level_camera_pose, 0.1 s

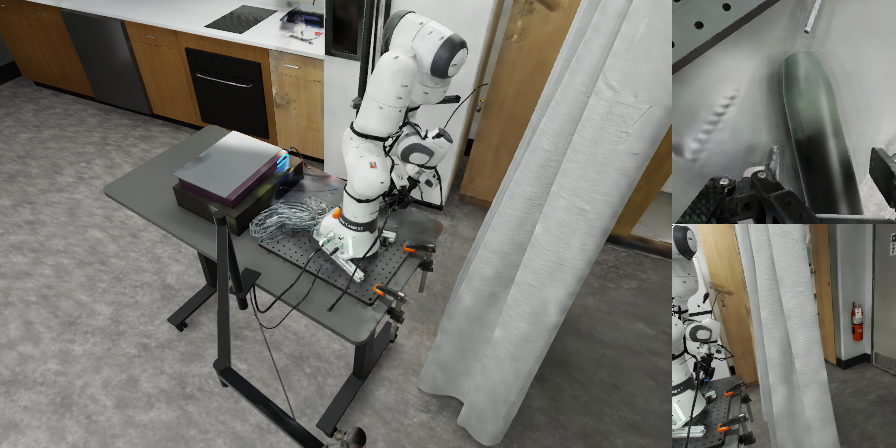R 203 1057 1200, -44 90 6, -26 -19 95, 67. Camera 1075, 0 70 72, 100 0 0
R551764550456590506474481595067

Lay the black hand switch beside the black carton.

R548766549456590506476482595068
